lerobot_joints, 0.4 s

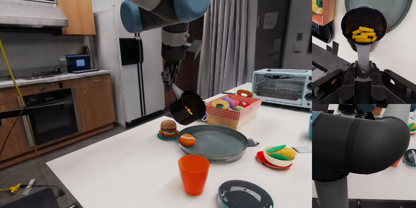R joints -186 -80 99 -120 -67 59, 607 168 236, 21 36 -91, -85 -39 -35, 22. Camera 154 -330 356, 59 76 -27, 78 -62 -5
{"j1.pos": -185.8, "j2.pos": -79.6, "j3.pos": 98.8, "j4.pos": -119.6, "j5.pos": -67.5, "j6.pos": 58.9, "grip.pos": 26}

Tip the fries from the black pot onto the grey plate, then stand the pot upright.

{"j1.pos": -190.6, "j2.pos": -71.3, "j3.pos": 84.6, "j4.pos": -107.2, "j5.pos": -59.1, "j6.pos": 70.9, "grip.pos": 0}
